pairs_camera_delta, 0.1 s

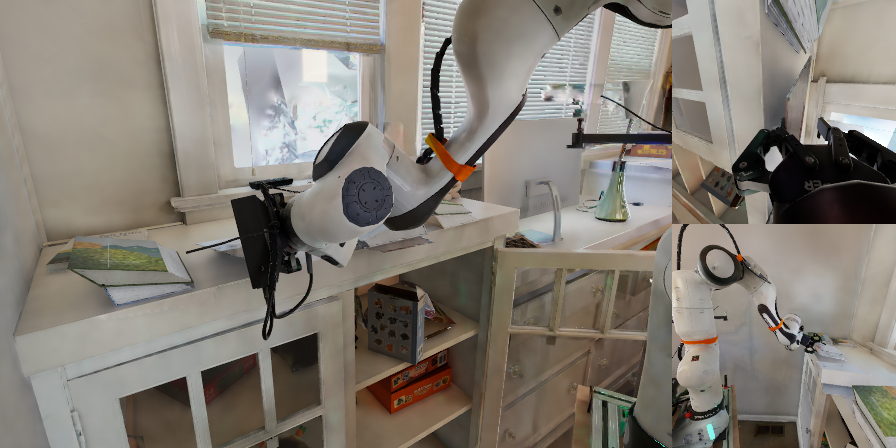R -134 32 736, -51 19 84, -25 -97 6, 59. Camera 277, -3 -96 -27

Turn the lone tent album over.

position x=+30 y=+16 z=-38 rotation rx=-1.2 ry=+0.7 rz=+1.2 grip=+1
